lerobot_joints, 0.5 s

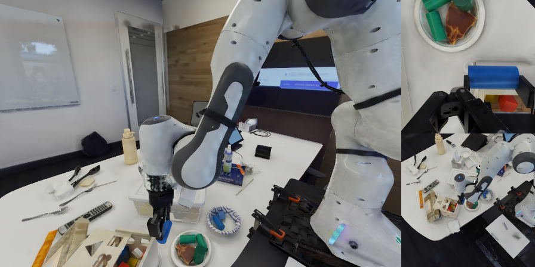R joints 33 27 6 -130 -9 157 12, 406 340 185, 0 -2 -100, -55 84 -2, 60. Camera 85 557 621, 61 -72 -32, -76 -65 3
{"j1.pos": 33.4, "j2.pos": 26.7, "j3.pos": 5.8, "j4.pos": -130.4, "j5.pos": -8.9, "j6.pos": 156.7, "j7.pos": 12.1, "grip.pos": 68}

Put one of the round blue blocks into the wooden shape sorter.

{"j1.pos": 36.1, "j2.pos": 31.6, "j3.pos": 7.1, "j4.pos": -118.2, "j5.pos": -7.5, "j6.pos": 149.6, "j7.pos": 13.9, "grip.pos": 22}
